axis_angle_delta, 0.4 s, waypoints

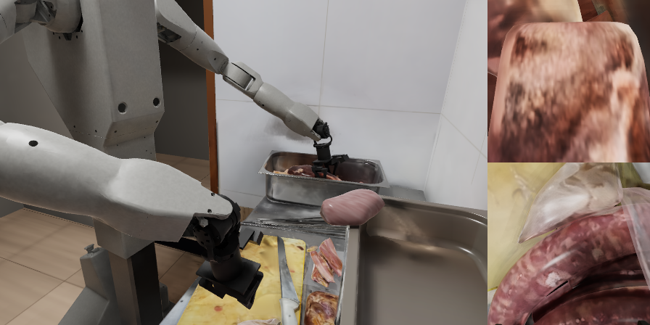R 573 -181 183, 2 26 -97, 100 1 2, 60. L 502 667 116, 26 -5 -96, -17 -99 0, 90. Base. Head 7 63. Camera 834 -573 640, -49 80 -34, 85 53 0

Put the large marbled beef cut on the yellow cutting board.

right position: -1.6 -4.3 2.3; rotation: -0.10 0.22 -0.97 5.9; gripper: 6.1
left position: 0.0 -0.1 -0.7; rotation: 0.99 0.15 0.03 0.6; gripper: 5.0
base: 0.0 0.0 0.0
